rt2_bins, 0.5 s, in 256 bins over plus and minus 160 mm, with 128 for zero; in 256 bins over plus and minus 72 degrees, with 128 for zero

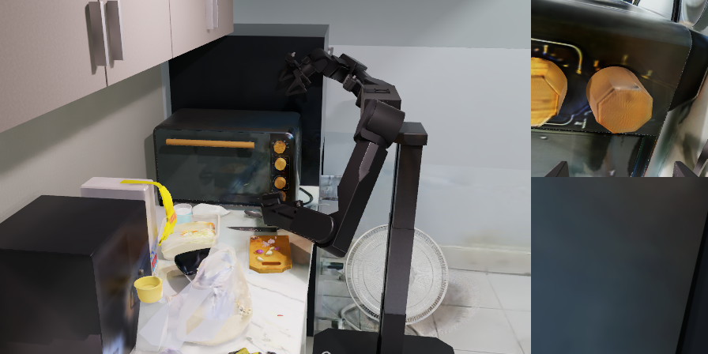R 341 -288 463, 77 2 -63, 35 -85 40, 99. L 339 -10 83, 0 -99 -17, -21 17 -96, 51. Camera 134 1776 839, 13 -93 -34, -99 -14 0

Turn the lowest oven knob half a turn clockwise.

0 128 128 128 128 128 128 2 127 144 154 128 128 128 123
